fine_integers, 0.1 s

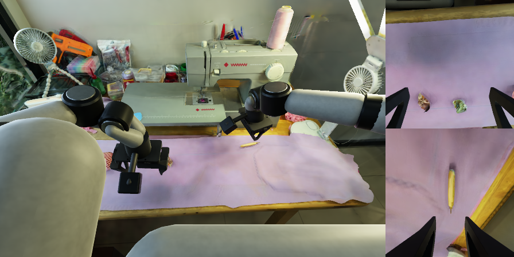R 502 -148 67, 5 -19 -98, 96 27 0, 32. L 344 190 94, -1 3 -100, 1 100 3, 89. Base. Camera 65 60 545, 70 0 -72, 0 -100 0
50243,-14833,6671,17983,23740,-1874,3205,34399,19005,9431,-81,-31275,-538,8919,0,0,0

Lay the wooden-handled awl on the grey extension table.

50403,-14868,6634,17962,23704,-1900,3198,34399,19007,9431,-81,-31275,-538,8916,2,0,1
